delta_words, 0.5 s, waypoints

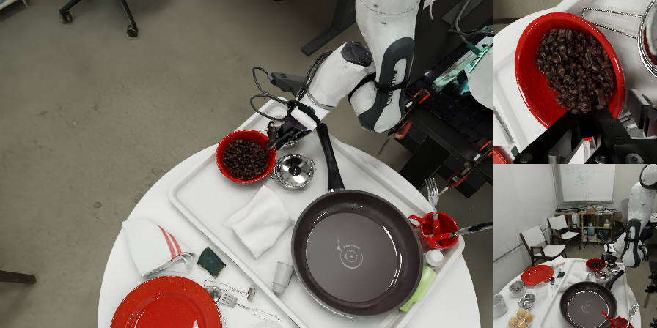R 75 951 540, -48 87 -14, 83 50 26, 28. Camera 1025, 0 89 45, 100 0 0

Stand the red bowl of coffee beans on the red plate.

R left 6 down 23 tipright 1 open 1
